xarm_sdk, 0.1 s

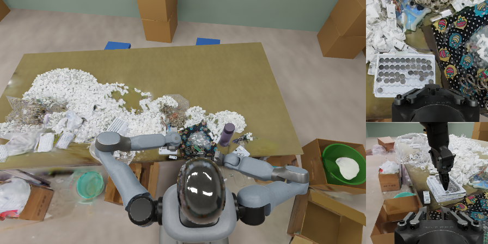R 375 5 57, 28 87 -40, 95 -31 0, 28. L 447 97 43, 22 -1 -98, -7 -100 0, 1. Camera -86 41 1325, 50 0 -86, -4 -100 -2
right.set_servo_cartesian([374.6, 4.8, 57.4, 179.3, -66.2, 72.7])
right.set_gripper_position(228)
left.set_servo_cartesian([447.0, 97.3, 42.7, 180.0, -12.5, -3.9])
left.set_gripper_position(12)

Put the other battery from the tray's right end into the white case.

right.set_servo_cartesian([374.7, 4.8, 57.5, 179.3, -66.2, 72.6])
right.set_gripper_position(229)
left.set_servo_cartesian([451.7, 97.2, 39.6, 180.0, -12.4, -3.9])
left.set_gripper_position(10)
